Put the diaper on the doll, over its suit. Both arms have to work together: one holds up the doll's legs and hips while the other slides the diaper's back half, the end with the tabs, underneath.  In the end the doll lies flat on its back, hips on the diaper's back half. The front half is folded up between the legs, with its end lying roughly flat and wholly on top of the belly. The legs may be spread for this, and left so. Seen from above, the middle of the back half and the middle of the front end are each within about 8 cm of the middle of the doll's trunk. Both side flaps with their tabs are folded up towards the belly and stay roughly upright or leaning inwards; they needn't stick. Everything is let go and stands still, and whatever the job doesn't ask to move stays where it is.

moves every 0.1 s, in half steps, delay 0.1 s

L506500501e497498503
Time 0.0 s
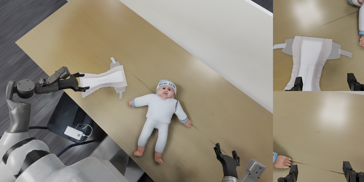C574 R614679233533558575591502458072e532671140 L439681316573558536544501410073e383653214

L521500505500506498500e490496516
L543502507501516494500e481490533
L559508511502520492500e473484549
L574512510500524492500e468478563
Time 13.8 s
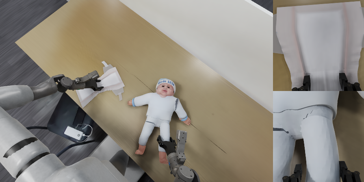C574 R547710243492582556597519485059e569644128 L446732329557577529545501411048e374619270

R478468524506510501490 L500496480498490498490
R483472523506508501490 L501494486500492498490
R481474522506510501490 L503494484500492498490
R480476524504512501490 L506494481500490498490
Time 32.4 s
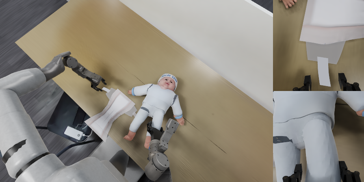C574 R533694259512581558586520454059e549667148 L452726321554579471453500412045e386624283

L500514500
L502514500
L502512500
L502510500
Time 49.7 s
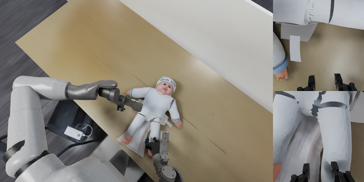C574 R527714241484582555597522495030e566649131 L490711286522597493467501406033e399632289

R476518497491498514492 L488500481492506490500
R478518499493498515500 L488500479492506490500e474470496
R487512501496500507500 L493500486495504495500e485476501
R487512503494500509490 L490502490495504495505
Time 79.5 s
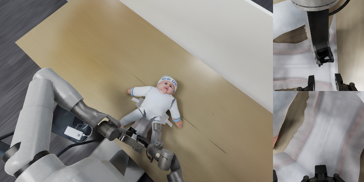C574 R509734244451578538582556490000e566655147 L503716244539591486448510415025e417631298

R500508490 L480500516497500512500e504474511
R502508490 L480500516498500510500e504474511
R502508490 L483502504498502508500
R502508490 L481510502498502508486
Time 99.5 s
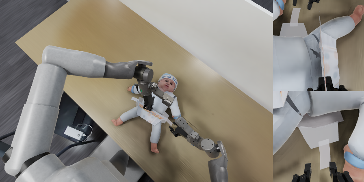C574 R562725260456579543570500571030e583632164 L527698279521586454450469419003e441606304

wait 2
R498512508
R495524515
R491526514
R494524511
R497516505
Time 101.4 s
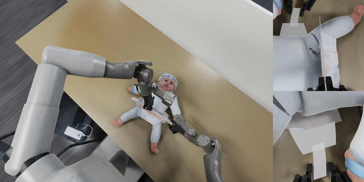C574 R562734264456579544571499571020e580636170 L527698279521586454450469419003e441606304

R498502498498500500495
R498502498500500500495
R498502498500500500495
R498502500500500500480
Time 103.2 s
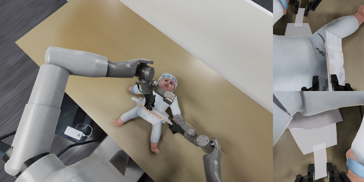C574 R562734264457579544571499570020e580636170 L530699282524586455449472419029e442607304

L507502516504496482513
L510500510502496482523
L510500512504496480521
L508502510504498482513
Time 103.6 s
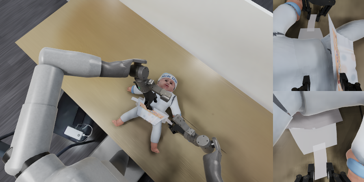C574 R562734264457579544571499570020e580636170 L532700286538583459448482416060e436609304

L505500505503500486500
L505502505504500493511
L505504507505500495511
L507506508507500495507
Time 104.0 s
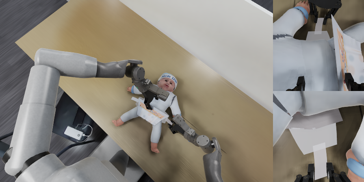C574 R562734264457579544571499570020e580636170 L533700288543582462447489416071e433610304

L505506505505500495500
L503504503505500495500
L503504503505500497500
L504504501505500497500
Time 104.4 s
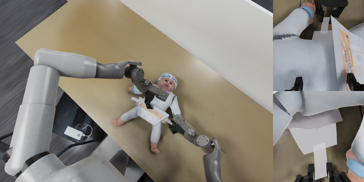C574 R562734264457579544571499570020e580636170 L534701290546582465448494415072e432610304

L503504505505500497500
hold
L500504500
L502508500502500498500
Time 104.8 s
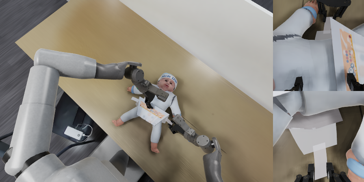C574 R562734264457579544571499570020e580636170 L535701290547582467447496415072e432611304

L502510502
L500508500
L500508500502500498500
L502508502
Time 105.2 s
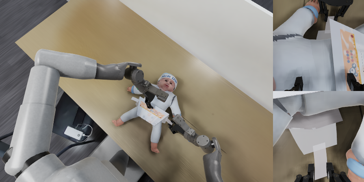C574 R562734264457579544571499570020e580636170 L535703291548582469448499415072e432611304

L500510500502502498500
L500508500
L498506500
L498504500
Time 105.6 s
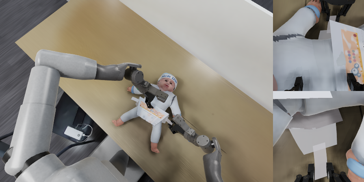C574 R562734264457579544571499570020e580636170 L535704291549582470447500415072e432612304

L498504500
L498504500
L498504500
L498504500
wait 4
R500496500495500495490 L496488501
R500490500490500490490 L491478504
R500486502490498488490 L491468504
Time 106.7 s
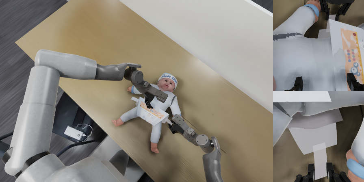C574 R561734264460582541571500570020e581635170 L534703292548582470447500415072e431611304

R500484502492498488490 L495466505
R501484504494500490490 L497470503
R501486506493500492490 L489480504500500498482
R501486506492500490490 L481488504500500498482
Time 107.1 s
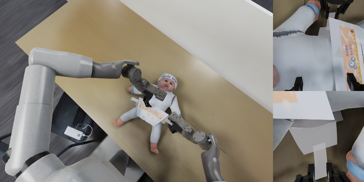C574 R561732264466587535571499571020e582632172 L532699293548582470447500415066e428609304

R503484507492500488490 L476492505498500498489
R503484507494498489490 L474492505
R502486509494498490490 L474494507
R500488508495500493490 L485494503
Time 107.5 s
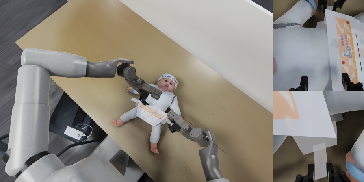C574 R561730264473592529570499571020e582630174 L526699294549582470447500415055e423608304

R500486508495500493490 L483494502500500500484
R500486508494500490490 L479492504500500500484
R500484508492500490490 L476494507500500498490
R500484510492500490490 L476494505
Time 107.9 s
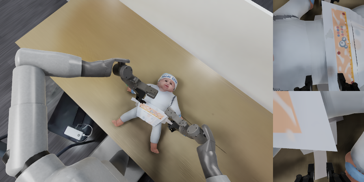C574 R561729264479595523570499571020e582629178 L521699295548582470447500415040e419608303

R500484510492500488490 L474494505
R500488508496500491490 L483494502
R500488508497500493490 L483496502498498498486
R500486508494500490490 L479500502499498496486
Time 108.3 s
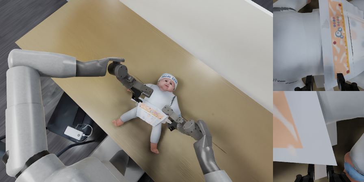C574 R560728264485597518570498571020e581627182 L516699296549582470448500415035e414607302

R500486510492498488490 L476504505499496496491
R500484510492498488490 L475504503497496495500
R498486510492500490490 L475504503497496495500
R498488510495500495490 L484502501
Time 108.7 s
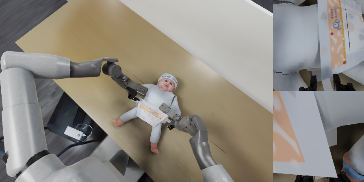C574 R560726265492599512570497572020e580625186 L512700297552580471450501413027e409608300

R500492508500500498514 L486504499497494495489
R503494507502500500514 L484506499496492491489
R501496504502500500512 L478512499496490491493
R501496504 L478512499496490491500
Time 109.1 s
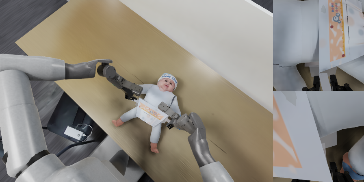C574 R559725265493599511570497572033e580625188 L507702298557577472455502411016e403609298

R503494505 L478512499494490490500
R503496505 L484508499495492493500
R508496493 L488506499497494495492
R512494480 L490504500497494493492
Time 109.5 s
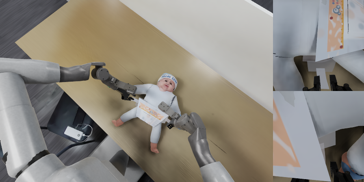C574 R560725265493599511570497572033e580624187 L503705298562574474460501408013e399609295

R516494475 L488506499497492493495
R516494475 L486508499495492495500
R515496477 L486508497495494493500
R515496477 L487508503497494493500
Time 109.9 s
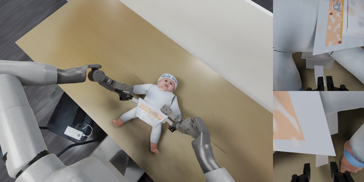C574 R563724260493599511570497571033e583623182 L500707298567570475464501407005e396610294

R516494475 L485508503497492495500
R516494475 L487508503497492493500
R512498484503500503495 L487514503497494493495
R506502491508500508495 L485520505497494495495
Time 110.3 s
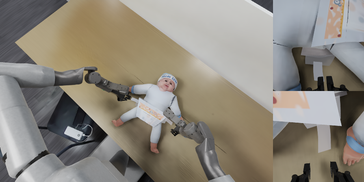C574 R566723256493599512570496572032e585622177 L497710298571567477468501405000e394611293

R504502493510502510500 L485522505497494495500
R502504492508502510500 L487522503497494495500
R501504494508500510500 L487520503497494497500
R499504496508500510493 L491522504
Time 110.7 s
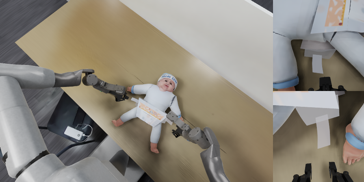C574 R566723255485597519570497571029e586622171 L494715299573565479472500404000e395612293

R501504496510502510493 L495524505
R500506500510502510495 L497526505
R500506498510502510500 L497526505
R498506500510502510500 L497526505e508518502
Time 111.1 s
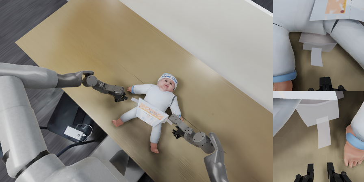C574 R566723255478594527571496571021e586624167 L492720300573565479472500404000e396614294

R501506496507502508500 L499516504e502516498
R500506498507502508494 L501514504
R500504500508502510494 L501518504
R502506498510502512500 L499524506
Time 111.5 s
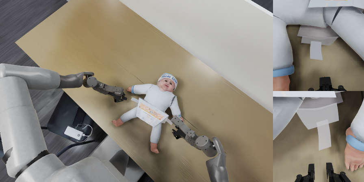C574 R566724255472590532572497570016e586625163 L491725300573565479472500404000e398617294

R502506498510502510500 L499526506
R501508496508502510500 L497526505
R500506498507500508500 L499516506
R500508498513502515494 L501504504
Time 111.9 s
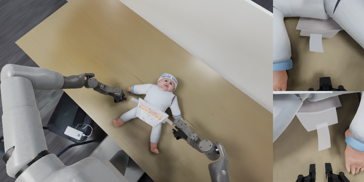C574 R566725255466586539572497569016e585628160 L490730301573565479472500404000e401620295

R498508502523502525494 L505498503
R501516494525504528493 L506496501
R501518494523504527500 L506496501
R501526494514504519493 L506496501
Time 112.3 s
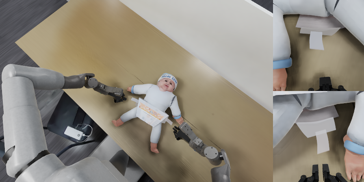C574 R565726256452569554574498568003e584632158 L490731301573565479472500404000e401620295

R501534496508502510500 L504494501
R497524497505500507500 L504496501
R490512506 L515498499
R482504519 L525498497
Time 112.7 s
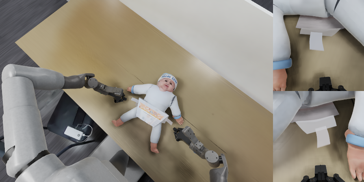C574 R565730256449564557574500567000e581637159 L491730301573565479472499404000e401620295

R476502524 L532498495
R478502524 L532498493
R484502517 L524498495
R484502517 L524498495
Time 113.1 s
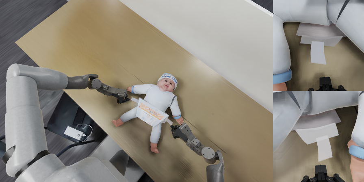C574 R561730260448564557574500567000e580638162 L496731300573565479472499404000e404622296

R484504519 L528498496
R479504522 L532498493
R481504522 L532498495
R486502515 L523498497
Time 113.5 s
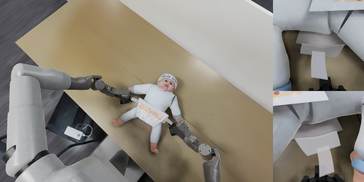C574 R558731264448564557574500567000e580639165 L501731298573565479473499404000e407623297

R486496515 L521492496
R486490519 L525488497
R481486522 L530482494
R481486520 L528482496
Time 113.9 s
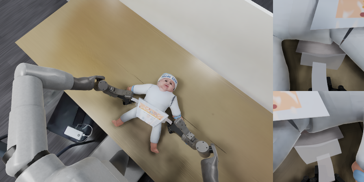C574 R555730268449564557574500567000e579639166 L506730297573565479473499404000e408623298

R487490514 L517488498
R487488514 L519488498
R486486515 L524484495
R484482517 L528480494
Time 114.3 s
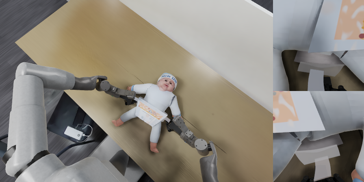C574 R553728270449564557574500567000e579639167 L509728296573565479473499404000e409623298

R487486512 L519486496
R492490508 L513490497
R492494508 L511490496
R492494508 L513490497
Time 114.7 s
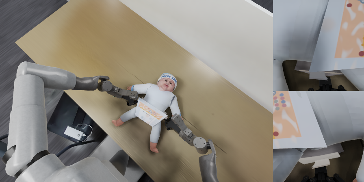C574 R551726272449564557574500567000e580638168 L512726295573565479473499404000e410622298

R490492508 L511492496
R490492506 L511492496
R495494505 L509494498
R497486503 L506482499
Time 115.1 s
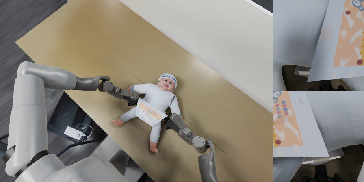C574 R550725273448564557574500567000e580638168 L513725294573565479473499404000e410622298

R497476503 L504472501
R499476504 L506474501
R502488502 L504486501
L502494500
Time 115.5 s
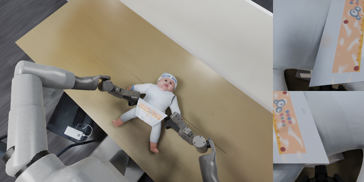C574 R549722273448564557574500567000e581637167 L514721294573565479472500404000e409621298

L502496502
L502496502
L502498502
hold
R508498493 L490498506
R516498485 L479498510
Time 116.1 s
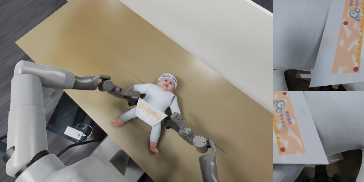C574 R550722273449564557574500567000e581636166 L513721294573564479472499404000e408620298

R518496481 L473498512
R516496481 L471500510
R516496481 L470502508
R511498488 L479502504
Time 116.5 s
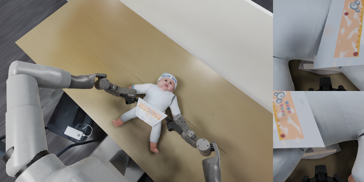C574 R554721269449564557574500567000e582635164 L508720297574564479473500404000e405619297

R511492488500500500514 L481496504500500500514
R512486484500500500509 L477490503500502500509
R516486481500500500506 L472490504502500500507
R514486481 L474488505
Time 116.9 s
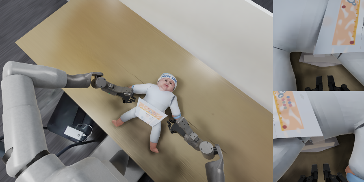C574 R556719266449564557575500567009e583633161 L504718298574564479473500404010e402617296

R516484481 L474488505
R511488488 L481492504
R508486490500498500529 L484488501500502500528
R507480487500498500529 L484482501500502500528
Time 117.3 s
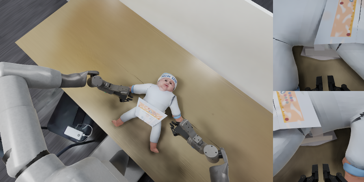C574 R559716263448564557574500567018e584631157 L500716299574564479473500404019e397615294

R511476488500500500519 L483480504500500500518
R511476488 L483478504
R511476488 L483478504
R509474488500500500536 L485476503502500500536
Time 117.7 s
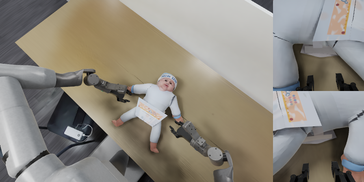C574 R561711260449564557574500567037e585628154 L496711300574564479473500404037e393612292

R507474487500500500535 L487474503500500500536
R508474490500500500523 L489472504500502500524
R508474490500500500506 L489474506502500500506
R508472490 L487474503
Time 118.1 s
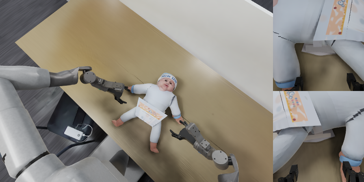C574 R563706258449564557575500567072e586626151 L494706301574564479473500404072e390610289

R504482493 L492484500
R500494498 L498494502
hold
hold
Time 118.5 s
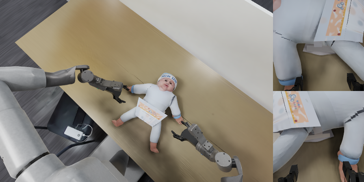C574 R564704257449564557575500567072e586624149 L493704301574564480473500404072e388609288

hold
hold
hold
hold
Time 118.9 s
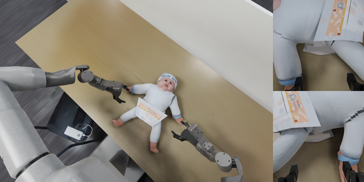C574 R564704257449564557575500567072e586624149 L493704301574564479473500404072e388609288

hold
hold
hold
hold
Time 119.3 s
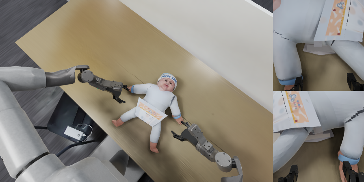C574 R564704257449564557574500567072e586624149 L493704301574564479473500404072e388609288

hold
hold
hold
hold
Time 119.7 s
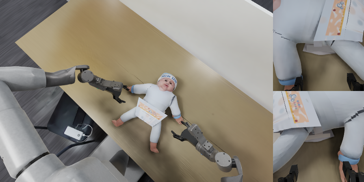C574 R564704257449564557574500567072e586624149 L493704301574564479473500404072e388609288

hold
hold
hold
hold
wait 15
done
